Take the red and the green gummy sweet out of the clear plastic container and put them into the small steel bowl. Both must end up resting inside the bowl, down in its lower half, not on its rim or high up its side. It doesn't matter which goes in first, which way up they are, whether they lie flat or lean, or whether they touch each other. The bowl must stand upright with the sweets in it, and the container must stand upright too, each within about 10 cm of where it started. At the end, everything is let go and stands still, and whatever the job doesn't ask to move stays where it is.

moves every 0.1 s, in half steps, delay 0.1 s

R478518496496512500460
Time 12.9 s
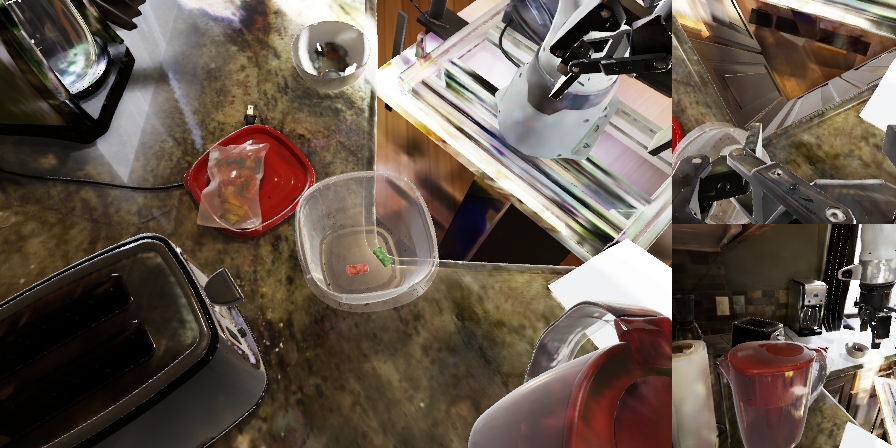C564 R551581314497597524584516448088e611503404

R455536492494524501460
R433554488489536501460
R420564486489544501467
R427558487491542500477
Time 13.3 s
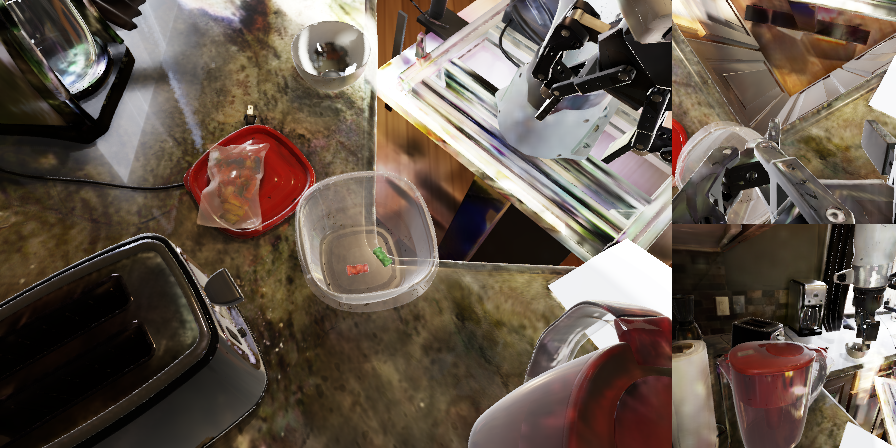C564 R544586313499598520577514438053e610502400

R428558484491542500487
R427558482488542499500
R433552481488540499500
R432556482488542499500
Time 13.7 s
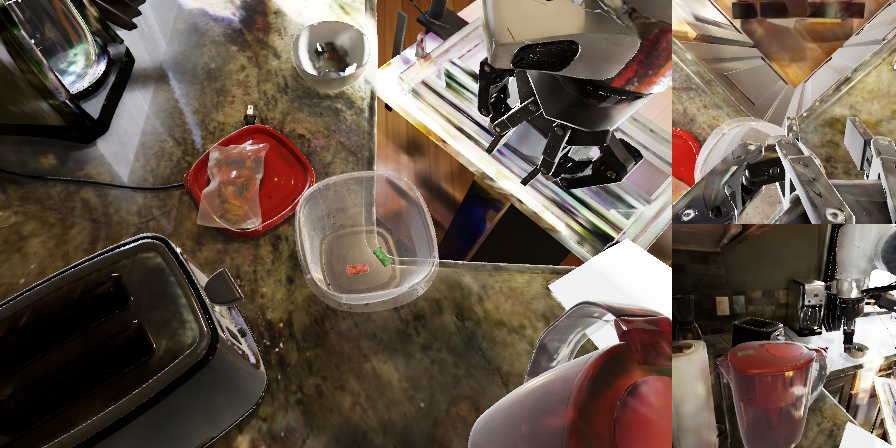C564 R534595312502599516564511424040e606498393

R431558480487544500500
R438554481488540499500
R435556480488542499500
R436554482488540499500
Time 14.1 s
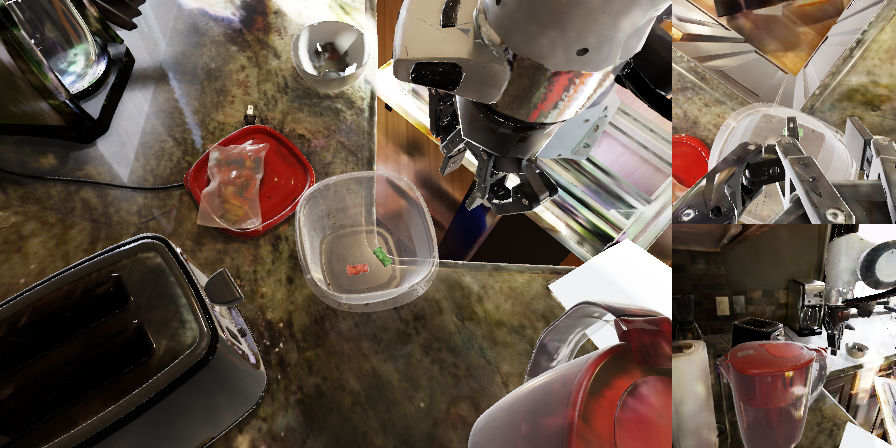C564 R523603310504599510546507412040e600495385

R440550482488538499500
R453538484490530498500
R460530485493526499500
R465524485493524499500
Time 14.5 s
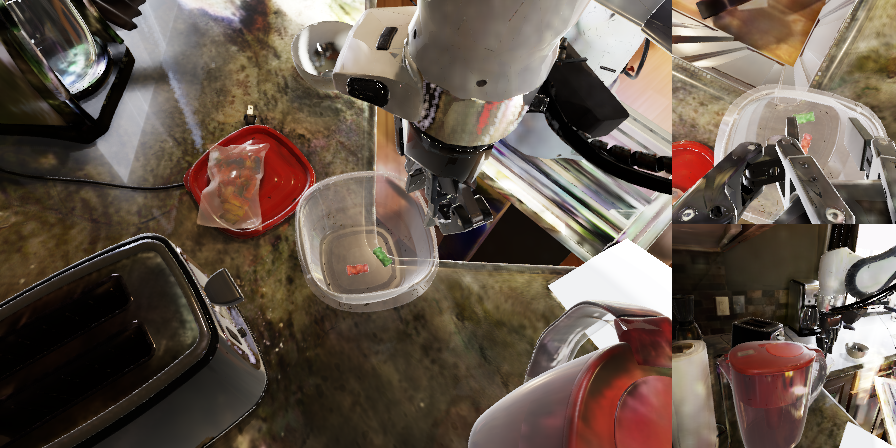C564 R516609310505600506535504407040e595493380

R466518484493522499500
R469516485493520499500
R472512486493518499500
R475510486496516500500
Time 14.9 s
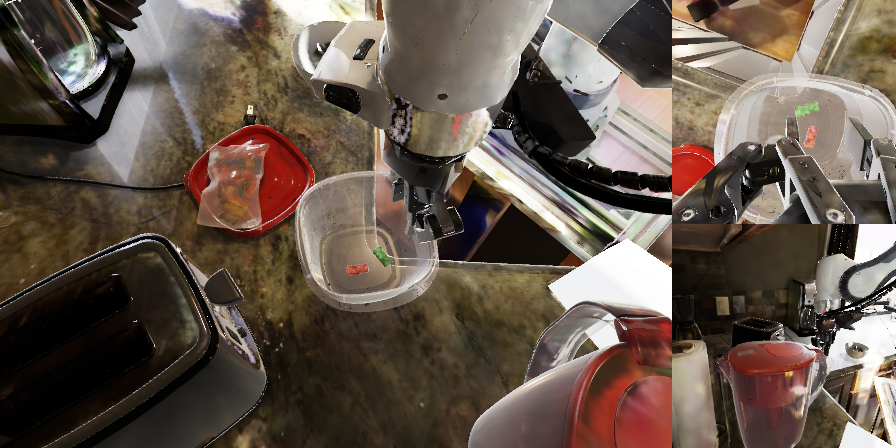C564 R513613309505600504527502404040e591493377

R476510488496514500500
R476510488496514500500
R477508487496514500500
R483504489496512500500
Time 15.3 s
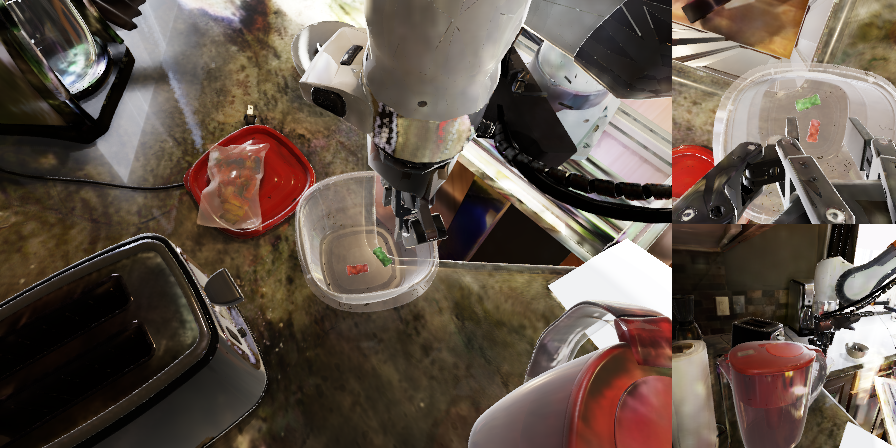C564 R511614308505600503524502403040e589492376

R485502490496508500500
R488498490496506500500
R491498491496506500500
R491496491497506499500
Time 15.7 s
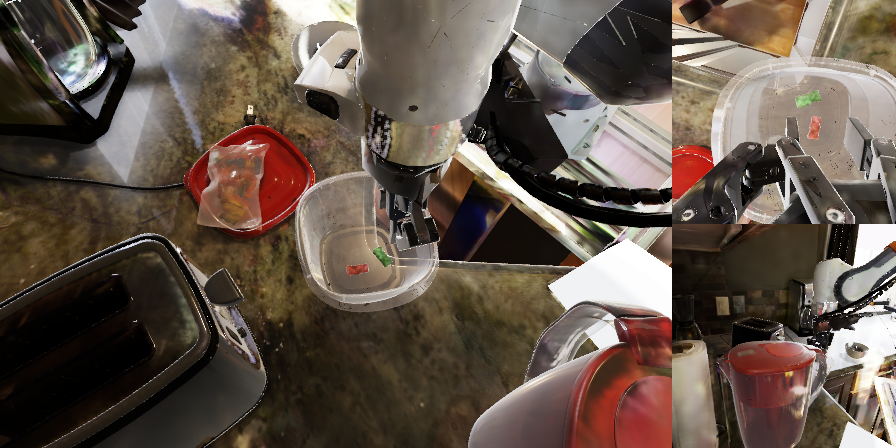C564 R510615308505600502522501402040e588492375

R491496491497506499500
R492498493
R495500496
hold
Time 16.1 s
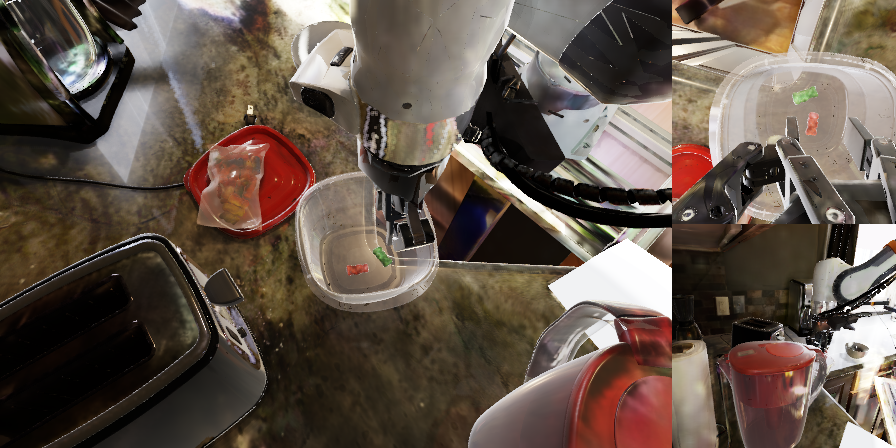C564 R509614307505600501520500402040e588492375

hold
hold
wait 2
R499528503500500500506
R497558506500500500506
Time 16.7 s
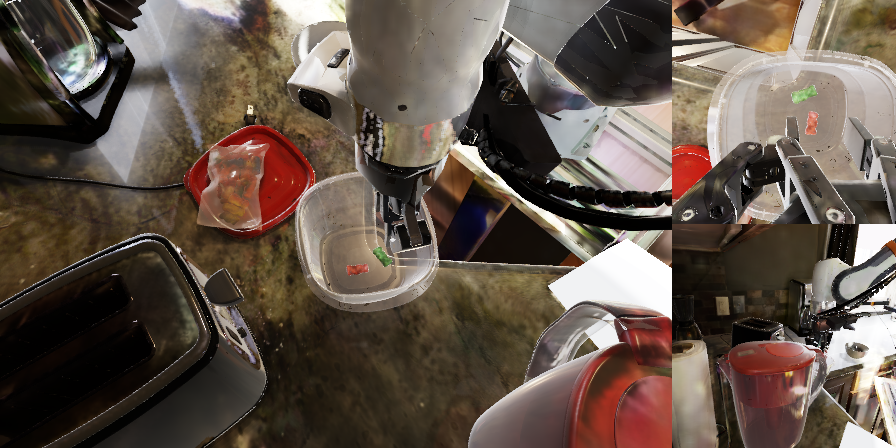C564 R508615307505600501520500402044e585492373

R498584508
R501596511
R504590512
R505576509
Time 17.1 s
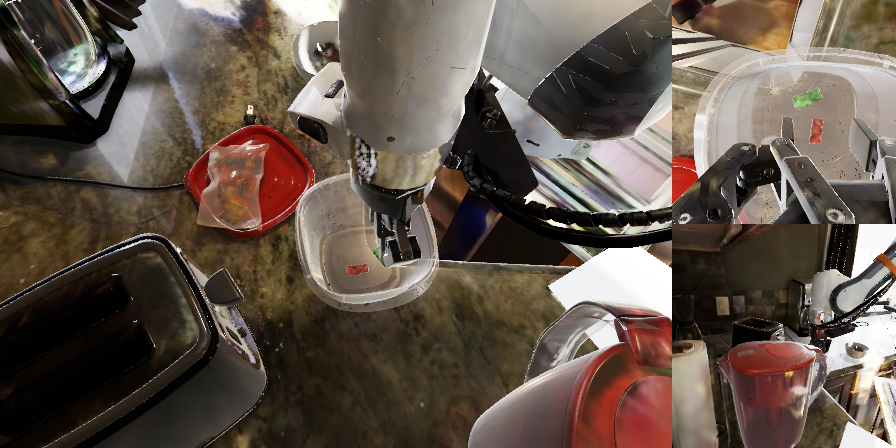C564 R508628307505600500519499402046e579492369

R504552507
R504540507
R504532507
R505530509
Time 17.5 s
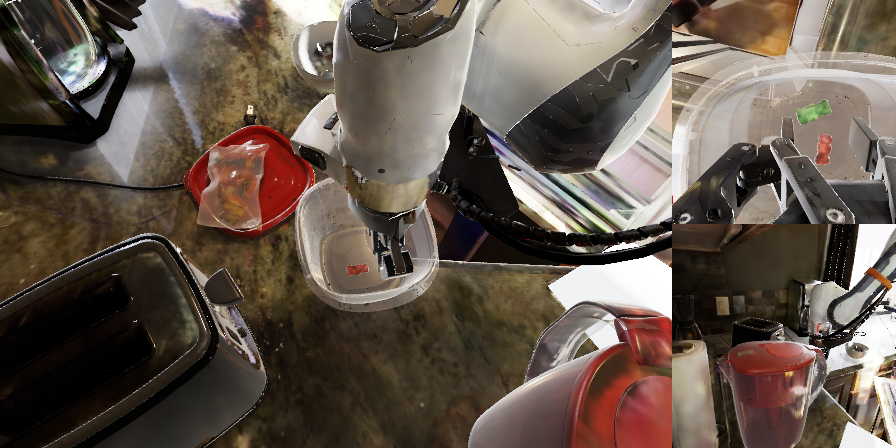C564 R508634307506600500518499402046e574493366

R505528509
R505526509
R505524509
R506524511
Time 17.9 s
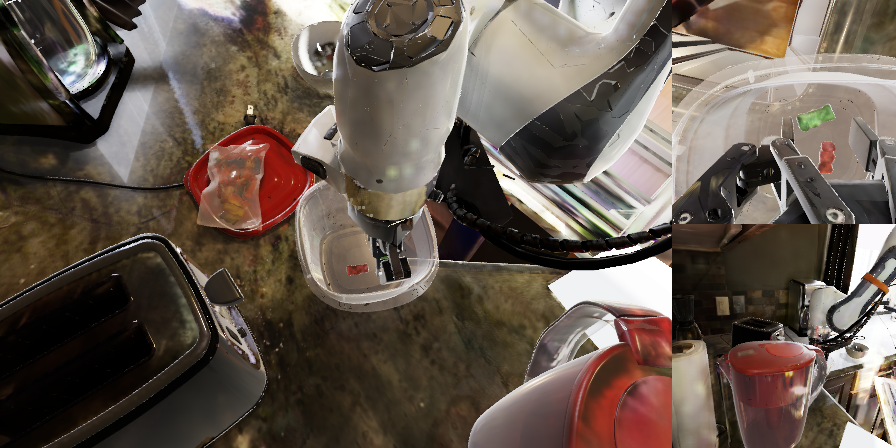C564 R508637307506600500518499402046e571493364

R506520511
R506516511
R505510509
R505504509
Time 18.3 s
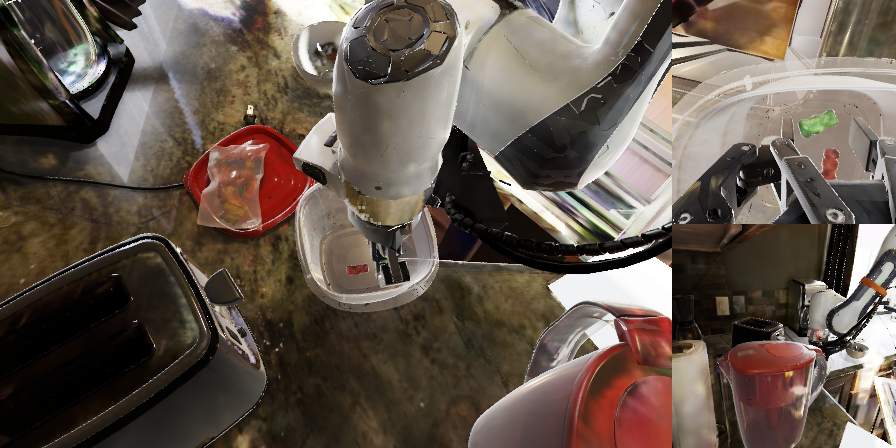C564 R508639307506600500518499402046e570494363

R505502509
R505502509
R505502509
R505502509
R504500507
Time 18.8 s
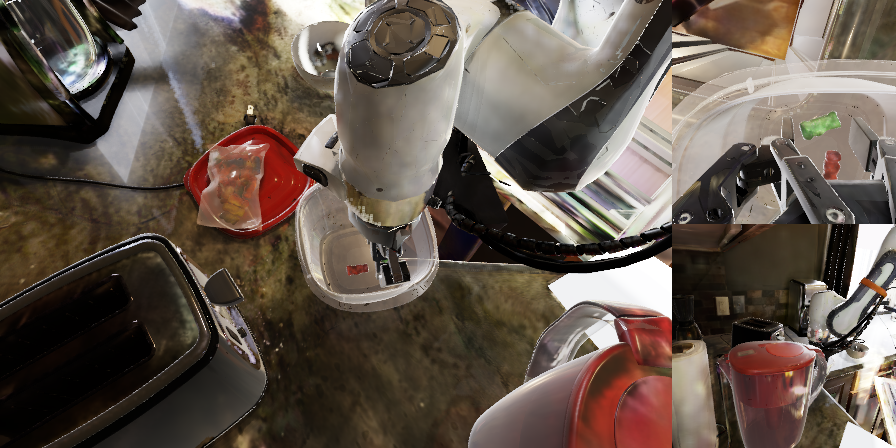C564 R509640308506600501519500402046e570494363

R503498505
R502496504
R502496504
R502496504
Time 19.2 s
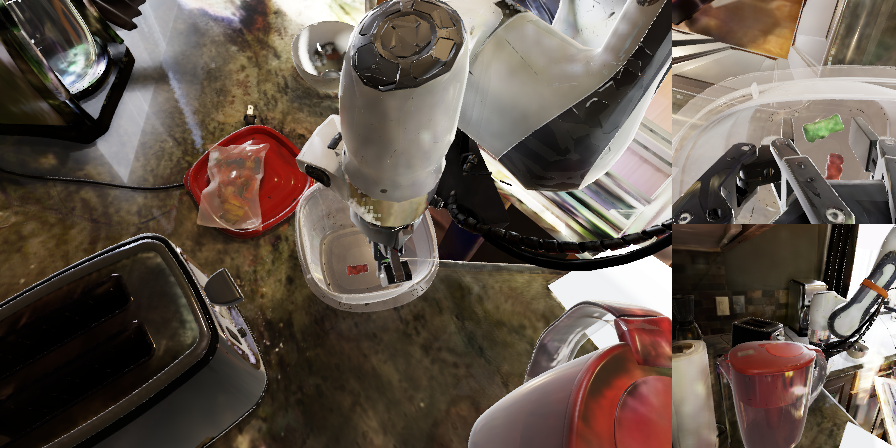C564 R509640308505600501520500402046e570494363

R501496502
hold
hold
hold
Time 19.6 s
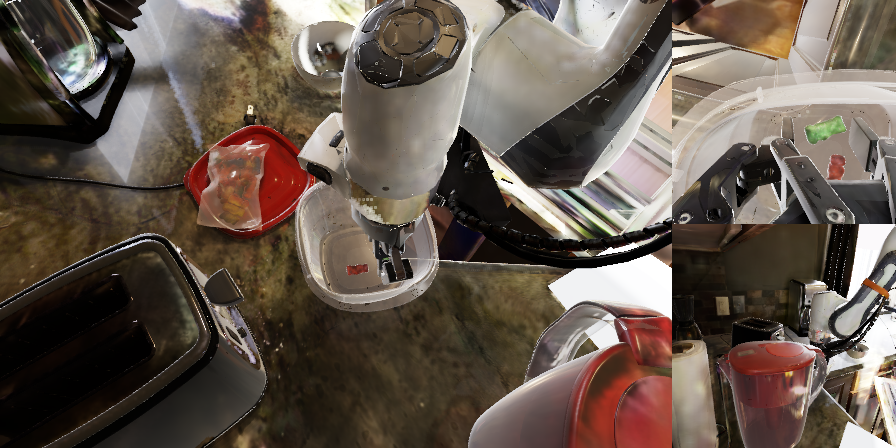C564 R509640308505600501520500402046e571494363

hold
hold
hold
R502500499500500500460
R502500499500500500460
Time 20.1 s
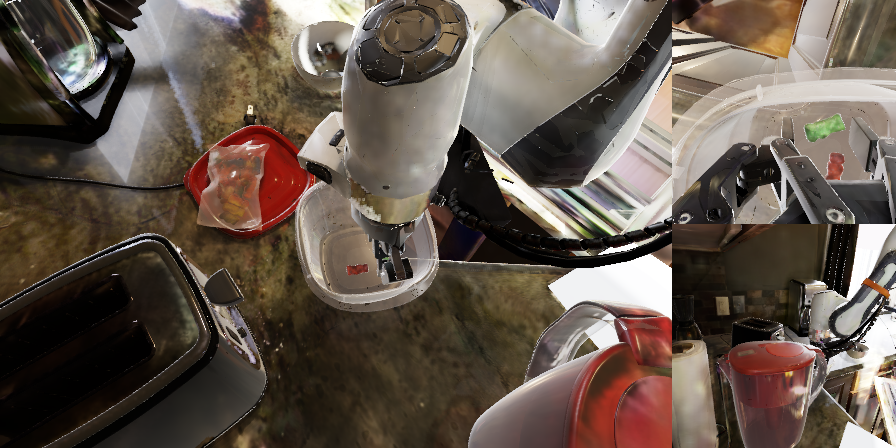C564 R509639308505600501520500402042e571494363

R502500499500500500460
R500500500500500500469
R500500500500500500473
R500500500500500500473
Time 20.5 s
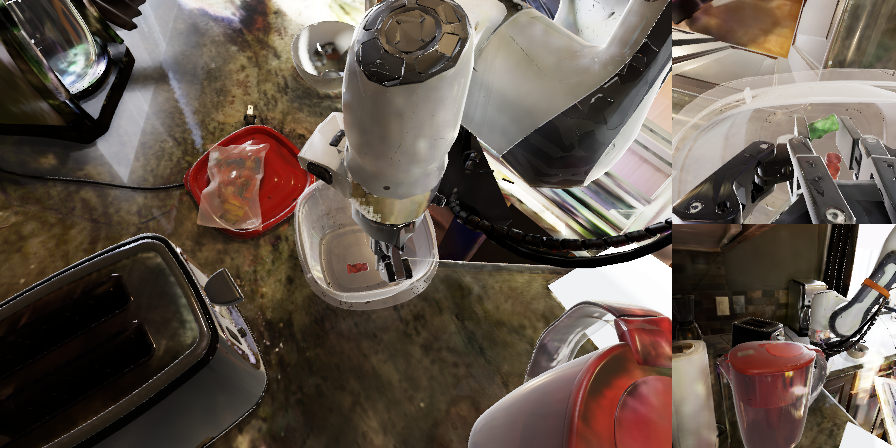C564 R509639308505600501520500402027e571493364

R500502500500500500473
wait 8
R500486500
R500472500
R497444499
R498418501
R497382506
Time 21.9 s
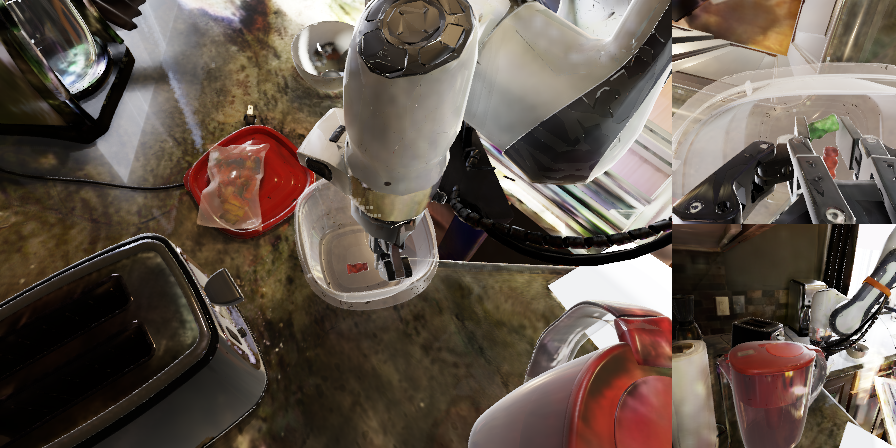C564 R508636308504600501520500402027e575493366

R495356507
R489360542
R486374576
R485418599
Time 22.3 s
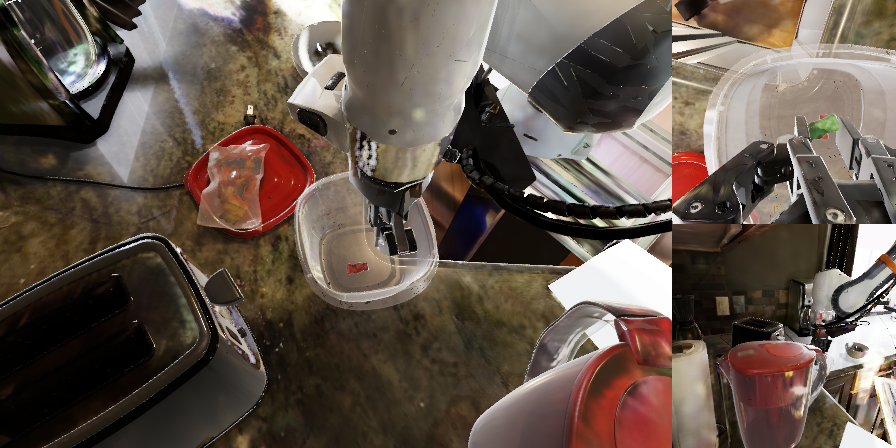C564 R506616314503600502517501402027e587492374

R485456608
R489484608498496496490
R493500606498494496490
R494504603498494496490
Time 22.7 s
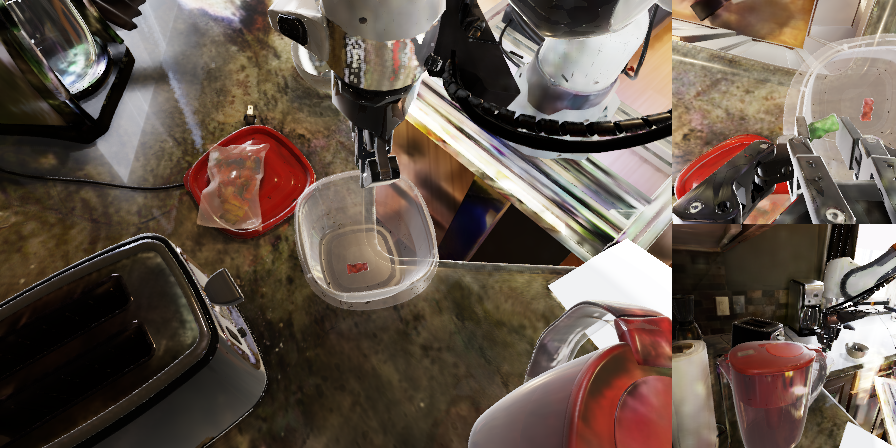C564 R503613327503600502516501401027e594493380

R492502600497494499490
R491502598497494499490
R488502597496494500490
R487502595496494500490
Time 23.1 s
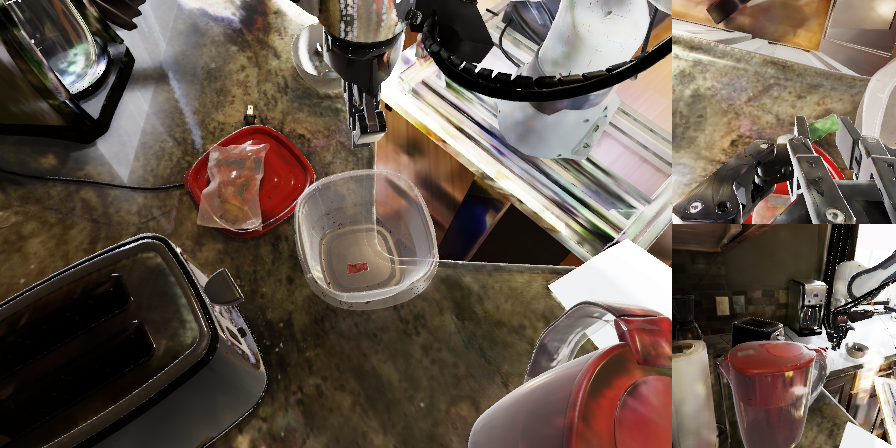C564 R501615342503600502515502401027e598494382

R485504596495494503490
R483506595495496503490
R482508594495496503490
R480508594495494503490
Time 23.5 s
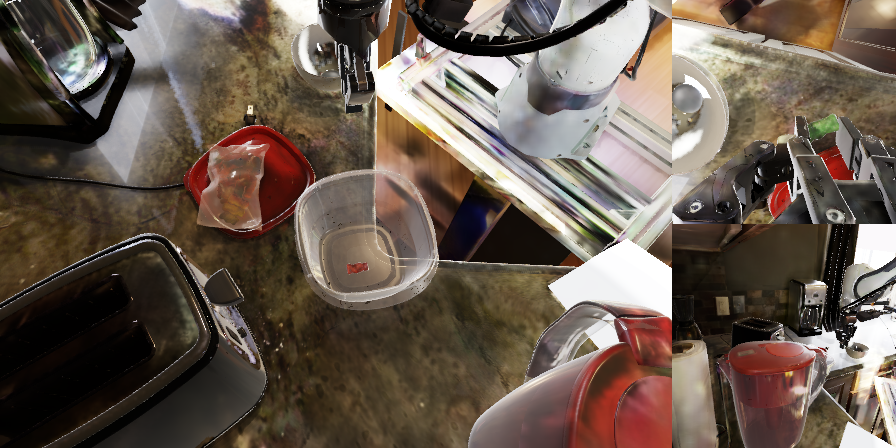C564 R499616357503600502514501401027e600494383

R478508595496494505490
R478508595496494505490
R478510591496496505490
R480510581496494502490
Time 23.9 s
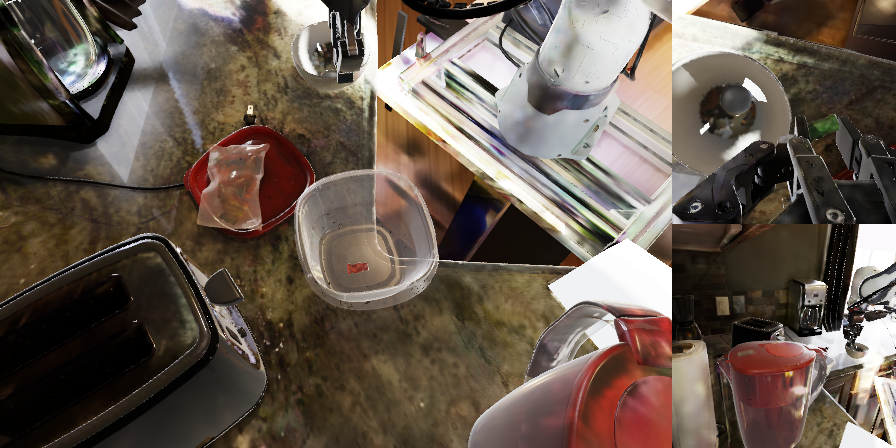C564 R497618371501600501514501401027e601495384

R481510571496494502490
R482510560498494501490
R482508551
R484506538
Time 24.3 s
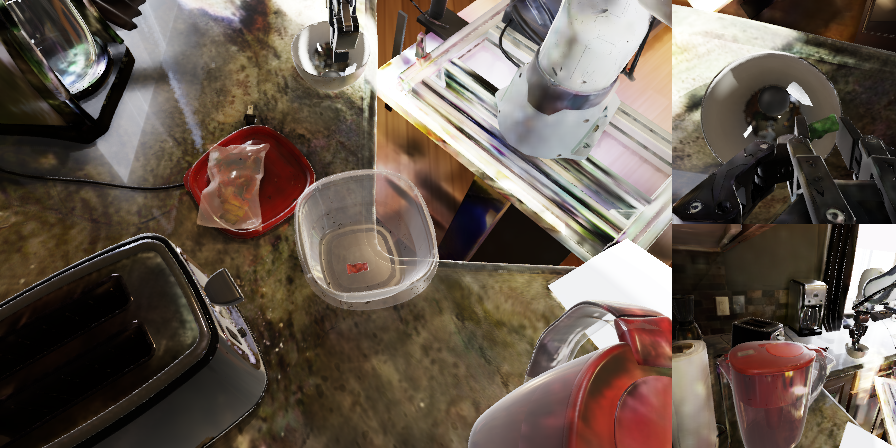C564 R496619380500600501513501401027e600495384

R484504534498494501490
R482504530
R481502533
R481502533
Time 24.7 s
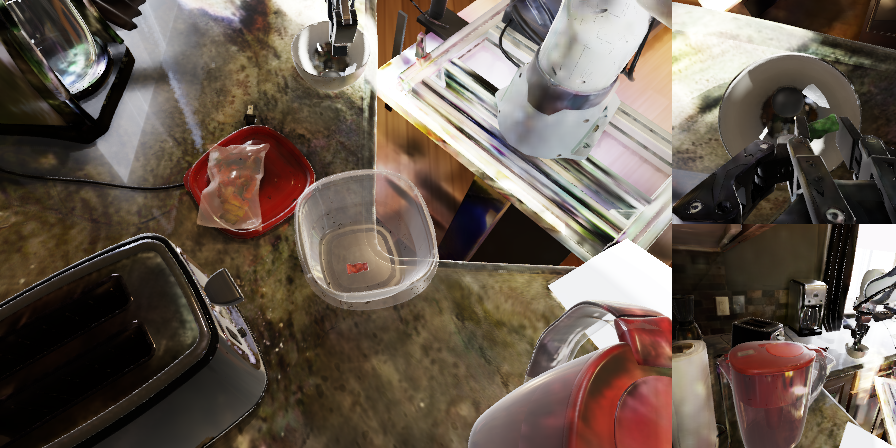C564 R496620383500600500513500401027e600494384

R481502533
R481502533
R483502527
R483500523
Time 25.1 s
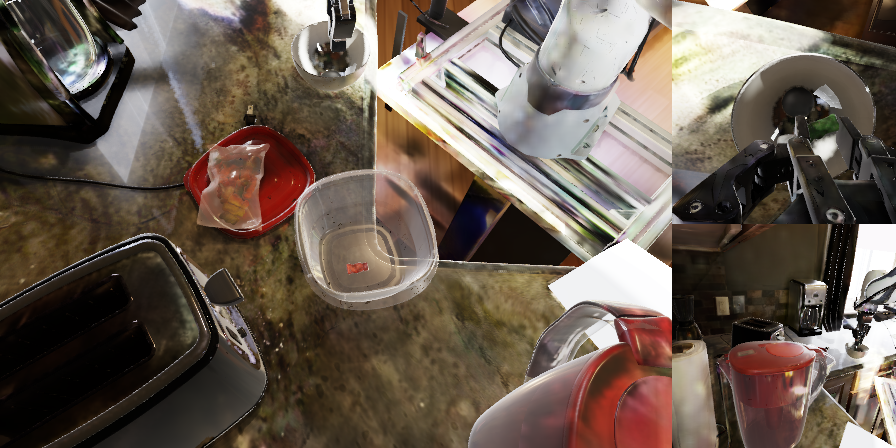C564 R495620386500600500513500401027e599494384

R484500517
R483498516
R483498516
R483498516
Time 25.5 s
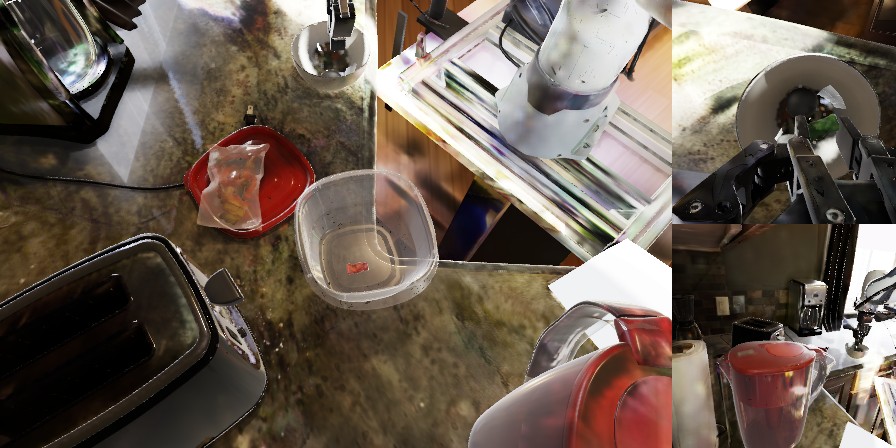C564 R495620386500600500514500401027e598494384

R486500512
R490502507
R495502503
hold
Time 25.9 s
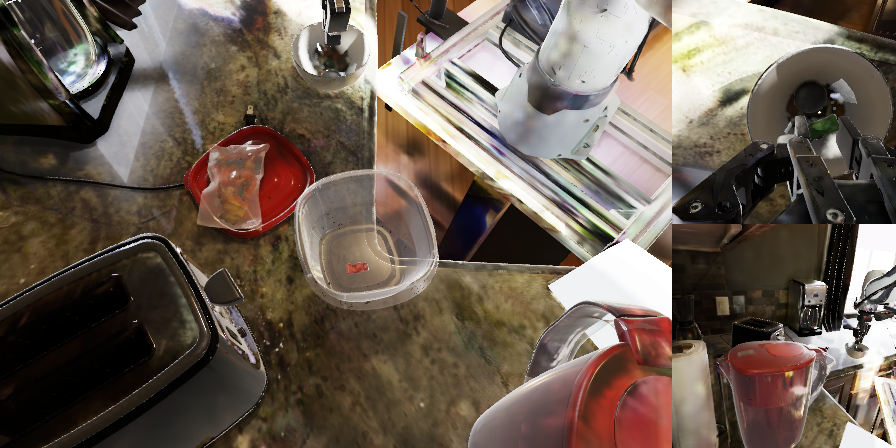C564 R493620389500600501516501401027e596494384

R500500496
R502498495
R502498495
R502498495
R502498495
R502498495
R502498495
R502498495
R502498495
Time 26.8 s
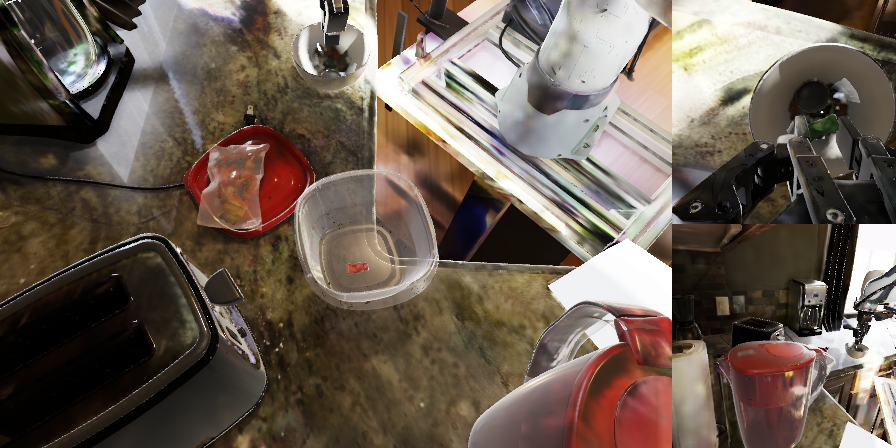C564 R493620389500600500516500401027e596494384

R502498495
R502498495
R503498496
R503500496
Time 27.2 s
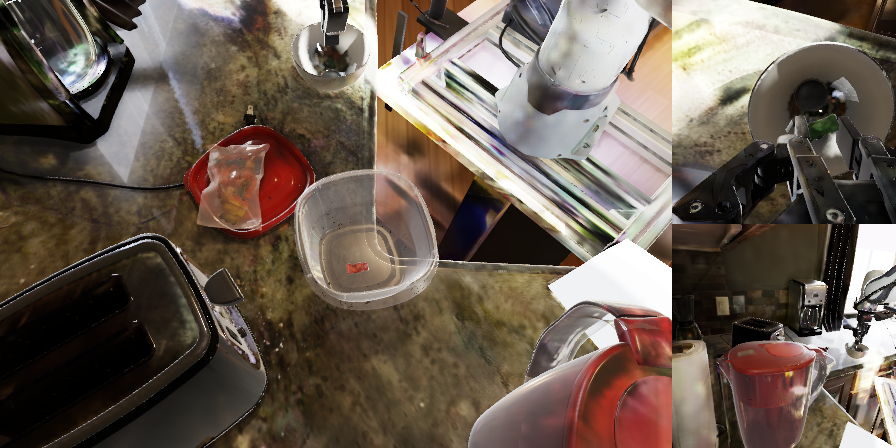C564 R493620388500600500516500401027e596494384

R504500498
R504502498
R504502498
hold
hold
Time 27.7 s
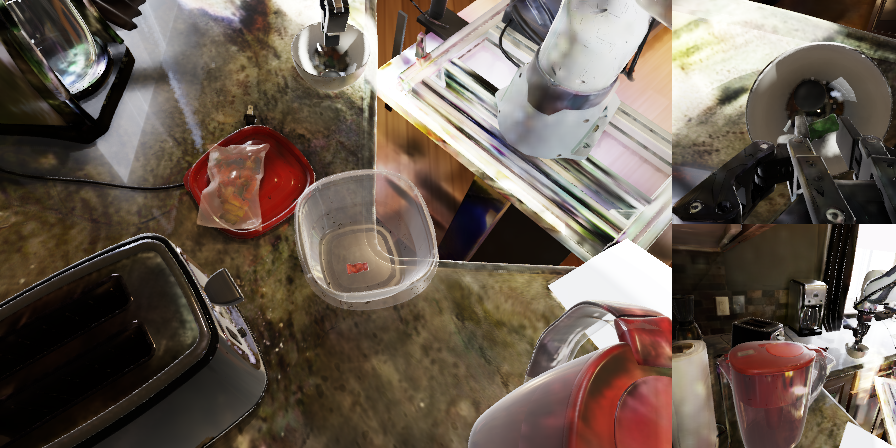C564 R493620388500600500516500401027e596494384

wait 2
R499528498
R499552498
R497556499
R496564502
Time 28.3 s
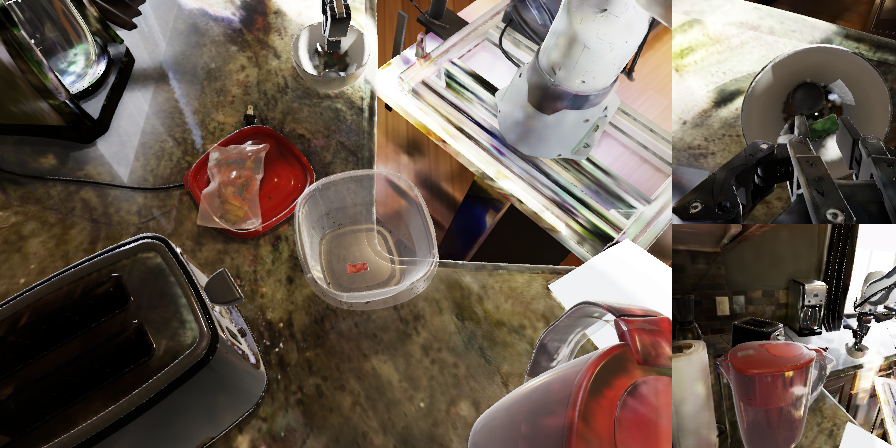C564 R494624387499600499516500401027e594493384

R493562504
R491558505
R490552507
R491544509
